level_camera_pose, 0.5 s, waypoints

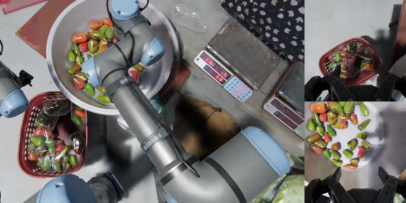R -26 820 344, 0 100 -1, 97 0 24, 88. L -453 896 186, -13 99 -7, 53 13 84, 88. Camera 1290, 9 98 18, 100 -9 0
R493705336500600499597500524088 L387724296487599493553513584088

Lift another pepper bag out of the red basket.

R493705336500600499597500524087 L389772277474595483574530560087
